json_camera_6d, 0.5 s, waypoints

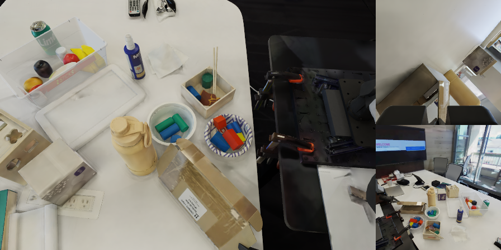R 130 285 559, -73 -20 66, -67 2 -74, 1. Camera 723, 0 -45 -89
{"arm": {"position": [0.130, 0.285, 0.559], "rotation": [-0.134, 0.980, 0.148, -0.673, 0.020, -0.740], "gripper": 0.001}}

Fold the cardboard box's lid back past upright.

{"arm": {"position": [0.135, 0.293, 0.560], "rotation": [-0.097, 0.983, 0.154, -0.690, 0.045, -0.722], "gripper": 0.000}}
